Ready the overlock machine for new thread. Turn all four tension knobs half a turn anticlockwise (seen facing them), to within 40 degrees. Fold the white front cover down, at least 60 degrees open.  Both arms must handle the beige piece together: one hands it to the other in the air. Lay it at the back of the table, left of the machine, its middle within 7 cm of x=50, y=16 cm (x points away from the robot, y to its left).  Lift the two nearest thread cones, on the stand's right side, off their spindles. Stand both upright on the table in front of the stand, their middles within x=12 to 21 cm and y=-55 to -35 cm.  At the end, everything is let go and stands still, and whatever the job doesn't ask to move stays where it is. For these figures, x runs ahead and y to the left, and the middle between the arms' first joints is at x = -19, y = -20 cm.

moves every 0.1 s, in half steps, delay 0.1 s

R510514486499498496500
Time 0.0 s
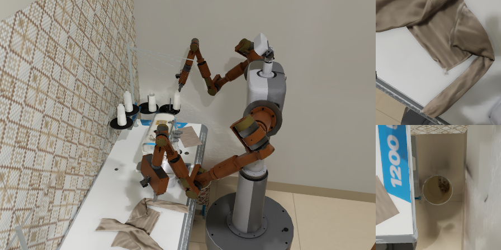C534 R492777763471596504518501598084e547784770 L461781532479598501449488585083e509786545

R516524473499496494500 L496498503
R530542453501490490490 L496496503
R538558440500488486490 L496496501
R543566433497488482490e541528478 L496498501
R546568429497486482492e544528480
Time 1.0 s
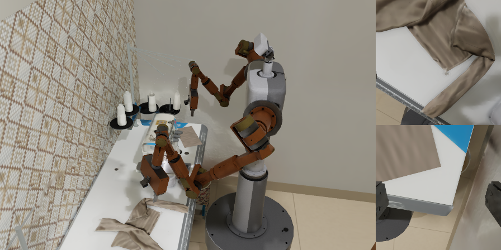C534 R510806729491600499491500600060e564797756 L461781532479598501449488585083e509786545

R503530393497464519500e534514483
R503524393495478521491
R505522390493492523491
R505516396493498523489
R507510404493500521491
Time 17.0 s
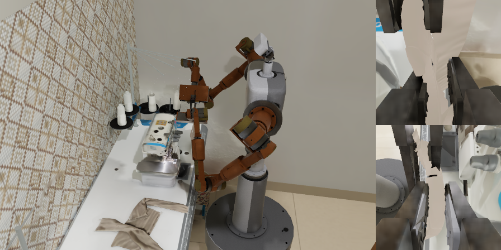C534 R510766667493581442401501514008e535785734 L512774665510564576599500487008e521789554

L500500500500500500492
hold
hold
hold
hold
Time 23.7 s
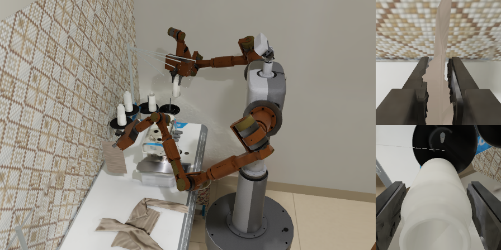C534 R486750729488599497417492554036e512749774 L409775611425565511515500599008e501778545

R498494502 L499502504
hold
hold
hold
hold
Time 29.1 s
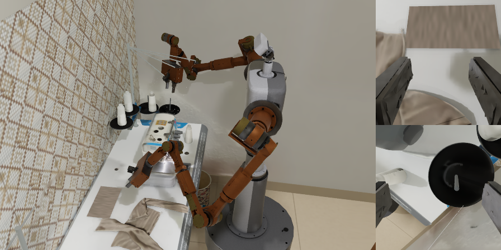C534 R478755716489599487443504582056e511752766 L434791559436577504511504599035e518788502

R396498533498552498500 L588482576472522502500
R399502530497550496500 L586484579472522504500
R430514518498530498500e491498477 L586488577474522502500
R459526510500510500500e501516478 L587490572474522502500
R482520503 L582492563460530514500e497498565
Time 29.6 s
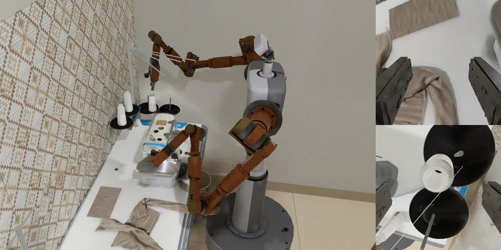C534 R450756725485598491484506599056e507746765 L459786581434575496532533589035e513788522

R498506500 L572492552447538524500e493494549
L573498546441542527500
L573498544437546529500
Re500508486 L567498545436546531494
Re499508482 L564498550436544531494
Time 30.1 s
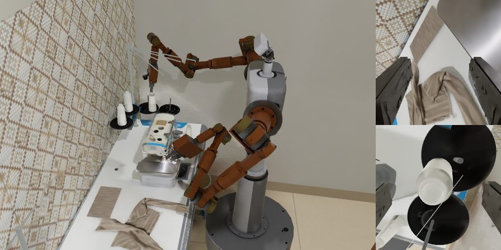C534 R449758725485599492485506599056e507747764 L480784596416554490546579541033e509785537

L550496570440538533500e492482572
L537492588446532534500e500482585
L529492603446530534500
L520490614447530536500
L515488609450526535500
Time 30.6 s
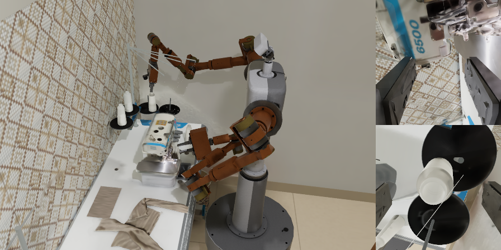C534 R449758725485599491485506599056e507748762 L491783617402521499521595477030e505777557

Re499508482 L514490601454524533500
Re499510480 L511492575467520523500
L507494550478514515500
L503496524489506508500e503498510
L501498506e506506497
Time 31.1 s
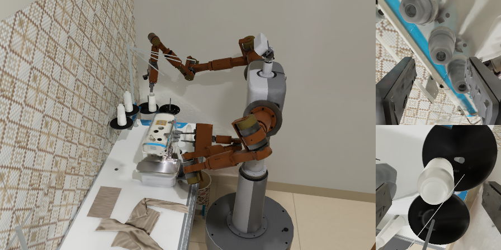C534 R449758725485599491485507599056e507749760 L494781638401501514493584446030e504769573

hold
hold
hold
hold
hold
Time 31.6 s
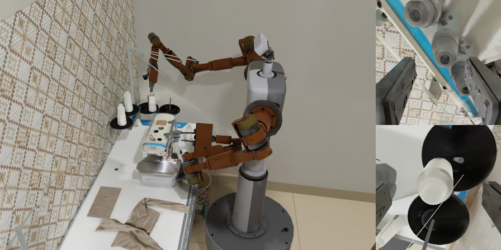C534 R449758725485599491485506599056e507750759 L495781638401500514492583445030e504769573

R503512495
R507526491
R503534495
R500534500
R500534500 L494504503
R502534500e515528490 L488508504
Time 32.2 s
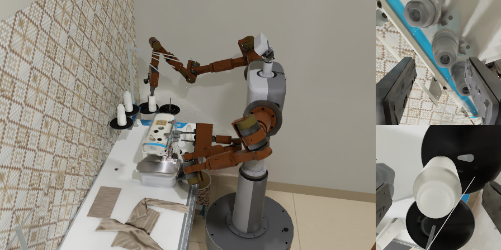C534 R449765724485599491485507599056e510754759 L494782638401500515492583445030e504769572

R502534500e514528488 L486504502
R500532498 L484500502e498506488
R500518500500500500495 L490500501500500500495e503508490
R502504500500500500495 L500502498500500500495
R500500500500500500493 L500500500500500500493
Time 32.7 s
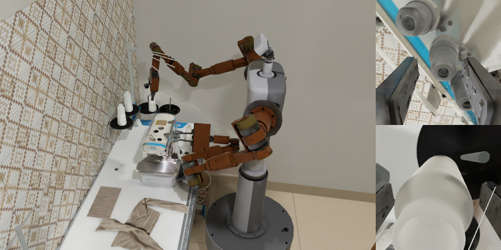C534 R450772724485599491485506599052e513759758 L492782639401500515492583445026e504770571

R500500500500500500493 L500500500500500500493
R500500500500500500493 L500500500500500500493
R500500500500500500493 L500500500500500500493
R500502500500500500493 L500500500500500500494
R500500500500500500493 L500500500500500500495
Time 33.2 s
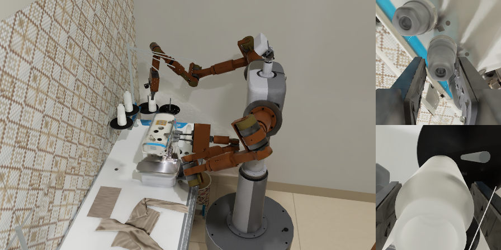C534 R450772724485599491485506599038e513759758 L492783639401501515492583445017e504770570

R500500500500500500493 L500500500500500500495
R500500500500500500495 L500500500500500500507
R500500500500500500495
R500478500500500500507 L500500500546500494500
R500456500 L500500500591500487500
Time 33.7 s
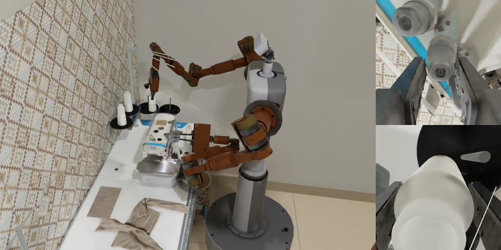C534 R450772724486599492485506599036e513759758 L492783639401501515493587452017e505771570

R498440500 L500502498601500486500
R498434500 L500502498601498486500
R498434500e473462480 L502502500601498484500
R500436500e475462479 L502502500601500486500
R500444500 L500502498601500486500
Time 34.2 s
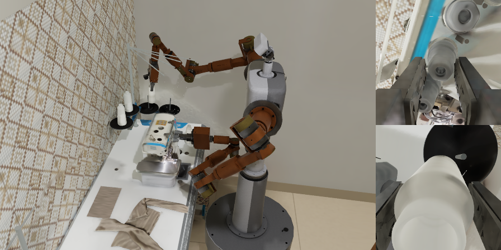C534 R450756724485599492485506599036e507750755 L492782639401500514507588546017e514782561

R500452498 L500502498599500486500
R500474498 L500502498599500486500
R498492500 L500502500601500484500
L500502500601500484500
L500502498601500486500
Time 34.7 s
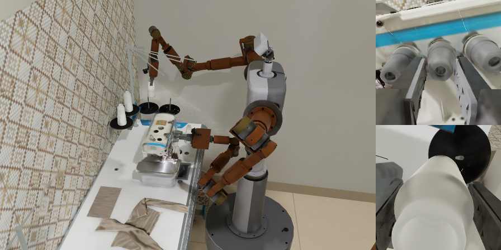C534 R450748723485599492485506599036e503744754 L492782639401501514514507599017e525790555

L500502498601500486500
L500502500599500486500
L502502500599500486500
Re500504488 L502502500601500486500
Re500504488 L500502500553500490500
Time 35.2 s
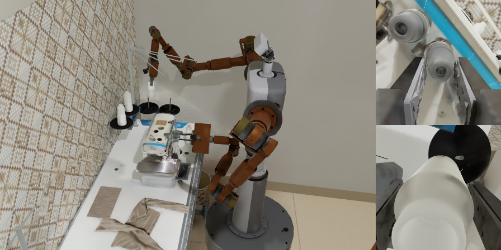C534 R449748724485599492485506599036e503744753 L492782639401500514508419558017e534795551

L500500500508500497500
L500500500
hold
hold
hold
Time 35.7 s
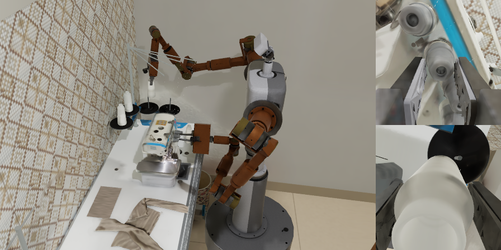C534 R449748724485599491485506599036e503745753 L492783639401500514506412546017e536795550

hold
hold
R526500496500484500500 L498500500500500500514
R551500493500466500500 L500500500500500500507
R576502491500452500500 L514500496470500504500
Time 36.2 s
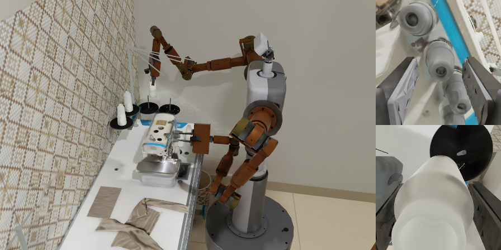C534 R453748723486599490476506597036e504746753 L492783639401500514506412546026e536795551

R592502491500440500500 L527500492443500508500
R597502488500438500500 L519500491421500511500
R597504486500438500500 L505500493403500514500
R596514476500444500500 L499498492401500516500
R594522468500452500500e518532495 L499498490401502516500
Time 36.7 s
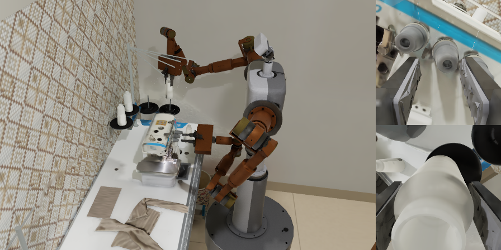C534 R478748720494599484428506569036e509753755 L495783637401501513512464592024e531793552

R593542459500456498500e527542494 L499498490399500514500
R590558451500458498500 L499498492399500514500
R570584464500484500500 L497498492401500514500
R548606481500510500500 L497498490401500514500
R530618498500520498500e586572569 L497498490399502514500
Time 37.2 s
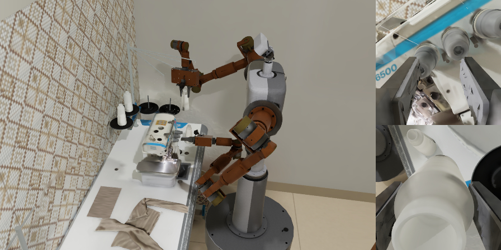C534 R499762709499598483410507543036e517766751 L495783635401501513512551585024e521788554

R515622506500524500500e594562582 L495498491399502516500
R512618512502526500500 L495496491401500516500
R512614510500524498500 L495496491401500514500
R509596507500514498500 L497498492401500514504
R507580505502506500500 L497498492405500515500
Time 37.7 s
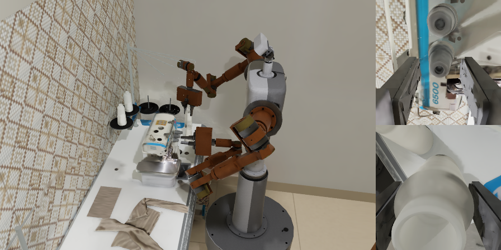C534 R505796710496598483422508563036e543784766 L494783632401501514500600492025e509779560

R502558502 L495496495429500512500
R502540502 L495496497450500507500
R500528500 L500498498474500504500
R500522500
R500512502500500500514 Le505508491
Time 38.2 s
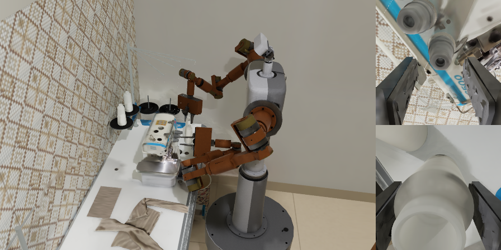C534 R505808710495598483423507564036e553788770 L493782630401500513493583445028e503772565

R500502502500500500505 Le505508491
R500500500500500500495
hold
hold
hold
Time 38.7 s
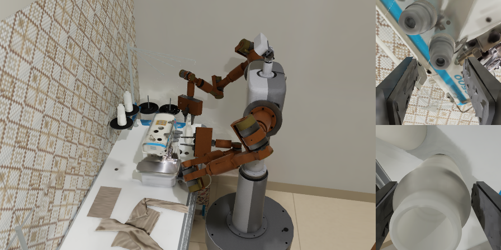C534 R505809710495598483423507564042e554789770 L494782630401500514492583445028e504773564

hold
R500500500500500500514
R500500500500500500514
hold
hold
hold
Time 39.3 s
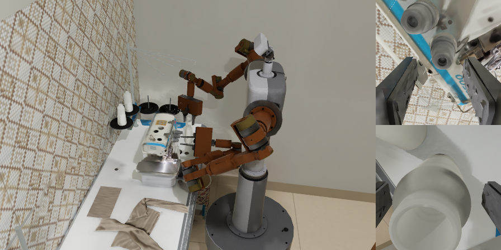C534 R505809710495598483423507564056e554789770 L494782630401500514492583445028e504773564

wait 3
R500480500
R500460500
R497442492
R496432486
R495444482
R495460480
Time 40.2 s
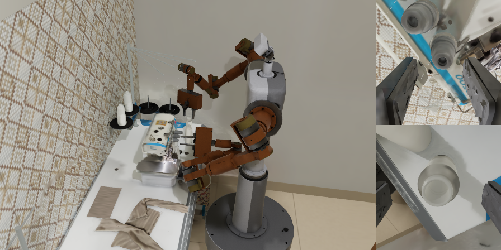C534 R505797709495599484424507564056e545786766 L494782630401500514492583445028e504773564

R498480488
R499494496
hold
hold
L492502501
L484502504
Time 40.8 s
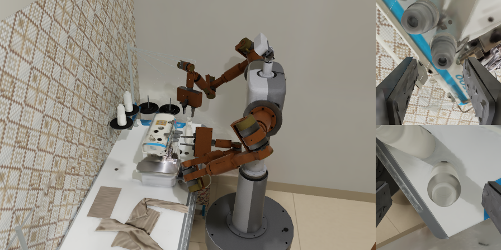C534 R504793707495599484424507564056e541784763 L493782631401500514492583445028e504773564

L482500503
L484500502
L490500501500500500495
L498500500500500500495
L500500500500500500493
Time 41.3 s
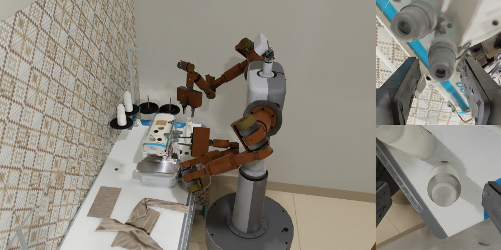C534 R504793707495599484424507564056e541784763 L490783631401500514492583445024e502773563

L500500500500500500493
L500500498500500500493
L500500500500500500493
L500500500500500500495
L500500500500500500495
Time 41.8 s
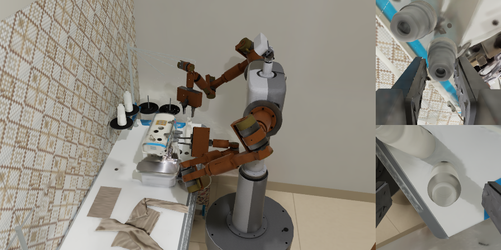C534 R504793707495599484424507564056e541784763 L490783631401500514492583445016e503773562

L500500500500500500495
L500500500548500493507
L500500500593500487500
L500502498601500486500
L500502498599500486500
L502502498599500486500
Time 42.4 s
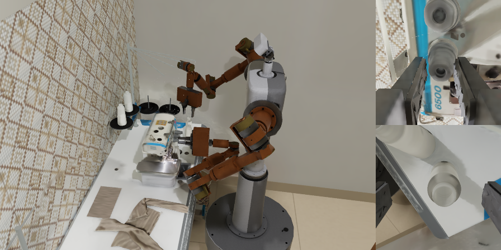C534 R504793707495599484424507564056e541784763 L490782631401500514501600508016e509780557

L502504498601500484500
L500504500601500484500
L500502500599500486500
L502502498599500486500
L500504498601500486500e549530475
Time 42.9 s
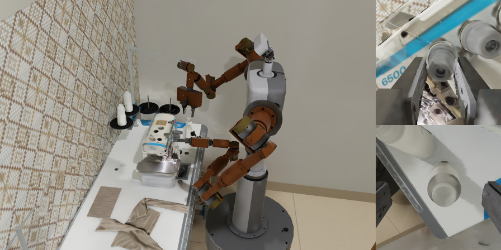C534 R504793707495599484424507564056e541784763 L490782631401500514512546588016e520789549

L500504500601500486500
L502502500599500484500
L500502500599500484500
L500502500601500486500
L502504500599500486500
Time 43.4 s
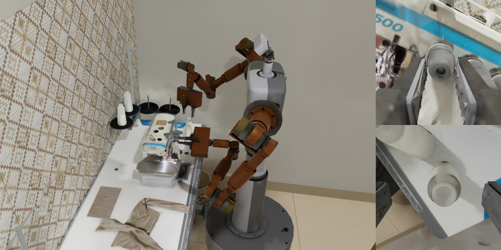C534 R504793707495599484424507564056e541784763 L490782630401500513511448585016e531795544

L500502502599500486500
L500502500555500492500
L500502500508502499500
hold
hold
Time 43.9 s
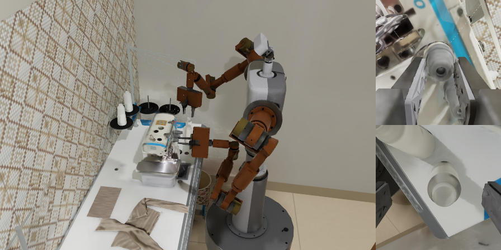C534 R504793707495599484424507564056e541784763 L490782630401500513506411546016e537797542

hold
hold
L500500502500500500514
L500502502500500500508
hold
hold
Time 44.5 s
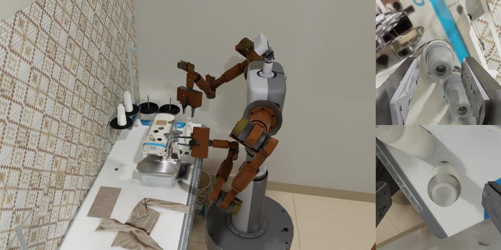C534 R504793707495599484424507564056e541784763 L490782631401500514507412546025e536797542

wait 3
L514502498474500504500
L526504498447502508500
L518534516426514508507
L506564531412524506507
L499562524425520497515
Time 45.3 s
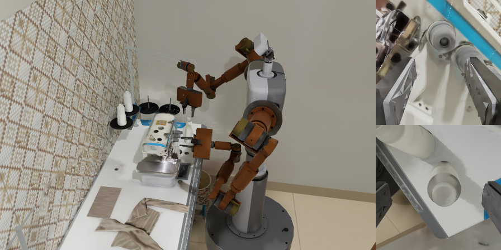C534 R504793707495599484424507564056e541784763 L493788633402503521515442580031e535797541

L501550518442512490513
L502542512451504479524
L503540508455496470522
L505534507460494471521e504492554
L505530507464494473517e496488555
